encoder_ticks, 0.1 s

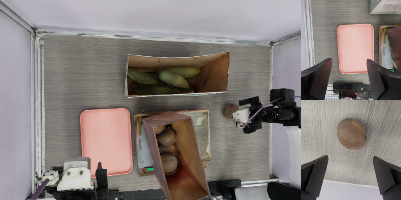R joints -7 119 108 -84 -14 -107, 387 -346 112, -6 25 -97, 99 17 -2, 83. L joints -6 86 128 -89 -3 -4, 285 289 380, 66 0 -75, 0 -100 0, 65. Camera 455 204 852, -1 -17 -99, 0 -99 17
1966,3406,3282,1087,1894,829,83,1985,3031,3500,1031,2011,2008,65

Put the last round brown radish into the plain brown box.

1970,3405,3252,1120,1893,832,84,1985,3031,3500,1031,2011,2008,65
